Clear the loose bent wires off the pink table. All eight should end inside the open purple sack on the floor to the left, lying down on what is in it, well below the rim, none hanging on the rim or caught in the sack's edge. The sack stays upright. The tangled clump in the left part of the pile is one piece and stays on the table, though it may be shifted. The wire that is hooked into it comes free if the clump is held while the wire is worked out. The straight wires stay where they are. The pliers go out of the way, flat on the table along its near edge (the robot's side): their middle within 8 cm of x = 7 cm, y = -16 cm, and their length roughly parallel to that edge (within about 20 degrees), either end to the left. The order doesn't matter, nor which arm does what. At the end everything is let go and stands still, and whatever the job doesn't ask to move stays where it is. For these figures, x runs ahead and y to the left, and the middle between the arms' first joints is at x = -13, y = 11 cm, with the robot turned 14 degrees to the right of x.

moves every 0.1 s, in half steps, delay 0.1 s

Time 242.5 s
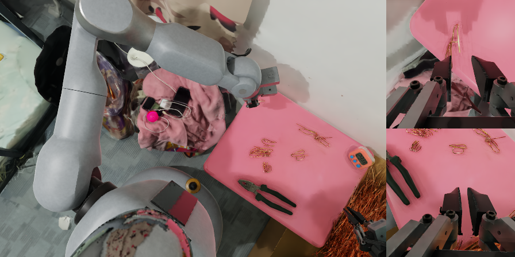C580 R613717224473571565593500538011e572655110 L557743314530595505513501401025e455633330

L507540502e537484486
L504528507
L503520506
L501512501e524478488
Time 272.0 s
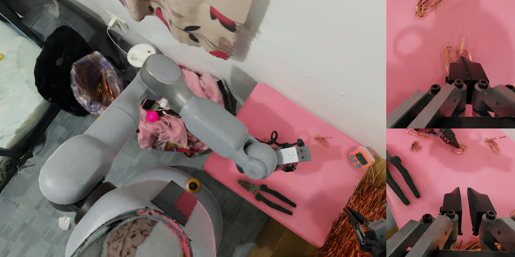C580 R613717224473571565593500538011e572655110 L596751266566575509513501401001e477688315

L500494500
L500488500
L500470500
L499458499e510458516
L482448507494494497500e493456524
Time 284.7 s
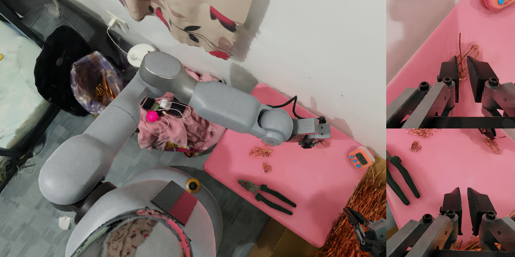C580 R613717224473571565593500538011e572655110 L616748281574567498496501400014e478686316

L507508496e515472504
L504500501
hold
hold
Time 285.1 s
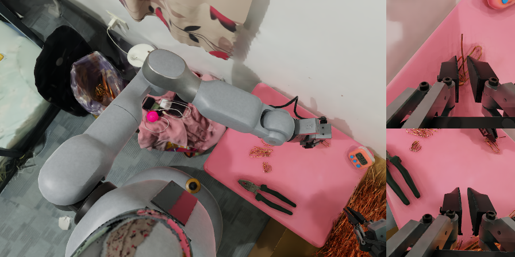C580 R613717224473571565593500538011e572655110 L617749281574567498496501400014e480683316

hold
hold
L501500499500500500486
L501500499500500500486
L501500499500500500493
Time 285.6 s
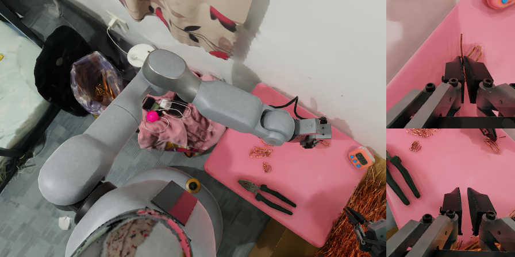C580 R613717224473571565593500538011e572655110 L617749281574567498496501400004e480683316

hold
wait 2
L500494500
L500488500
L499472499
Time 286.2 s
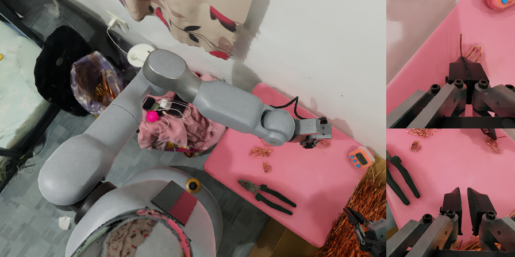C580 R613717224473571565593500538011e572655110 L617749281574568498496501400001e480682316

L499458499e503462514
L480450508496496499499e485460525
L462448518494490500499
L430468523487480501499
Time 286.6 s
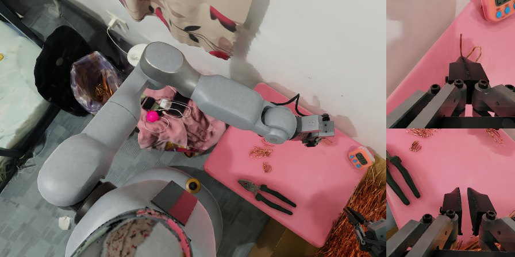C580 R613717224473571565593500538011e572655110 L615741282574568499500498400001e477677320

L411480523482474498499
L398498524480474500499e406518530
L401496521480474500499e409512524
L401492524480474500499
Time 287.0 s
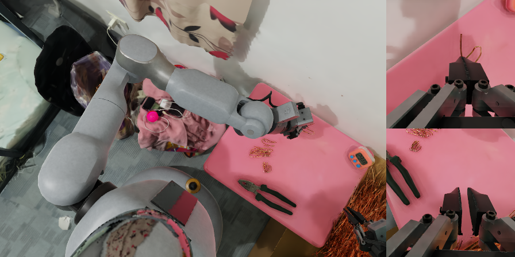C580 R613717224473571565593500538011e572655110 L596739290573568505520486403001e461680325

L401494524480474500499
L402492525480474500499
L401494524480474500499
L402494528480472500499e397528489
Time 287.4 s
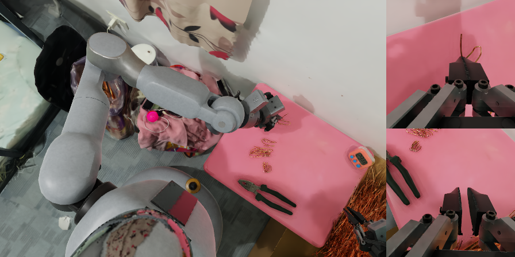C580 R613717224473571565593500538011e572655110 L576738298571570511540473412001e442683327

L403494527480472500499e397528480
L423494519484478498499
L443492513490486498499
L472494502494494500499
